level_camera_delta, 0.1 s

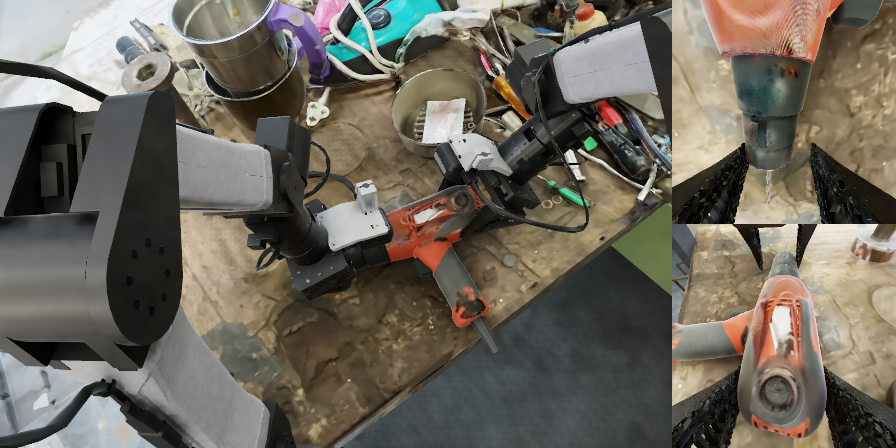R 23 637 355, -75 62 -25, -31 1 95, 69. L -143 638 290, 14 99 7, 34 2 -94, 57. Camera 677, -19 86 48, 98 22 0

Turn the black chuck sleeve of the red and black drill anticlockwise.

R500500500500500500487 L498500509506503506502
